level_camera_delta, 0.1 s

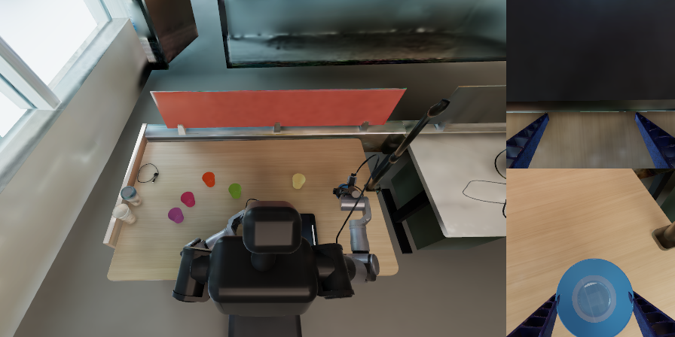R 495 1192 614, 20 71 68, 96 0 -29, 77. L 63 1278 366, 43 90 -1, -2 0 -100, 103. Camera 1294, -2 84 54, 100 3 0

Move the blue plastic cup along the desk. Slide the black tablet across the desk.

R479499524500498500485 L479481503500500500500
